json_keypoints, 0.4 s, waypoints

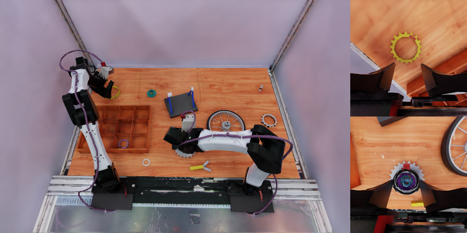R 196 -21 58, 62 2 -78, 2 -100 -1, 80. L 506 440 46, 38 -30 -87, -59 -80 2, 81. Camera -181 8 936, 51 3 -86, 2 -100 -2
{"right": {"points": [121.4, -23.5, 151.9, 195.0, 29.0, 58.5, 197.1, -71.1, 57.6]}, "left": {"points": [460.3, 475.7, 150.7, 476.2, 399.3, 46.6, 536.0, 480.4, 44.9]}}

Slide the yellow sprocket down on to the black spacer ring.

{"right": {"points": [122.6, -21.8, 142.7, 196.7, 8.4, 48.4, 197.5, -51.4, 48.8]}, "left": {"points": [461.2, 474.2, 149.8, 477.0, 398.2, 45.3, 536.5, 479.5, 43.7]}}
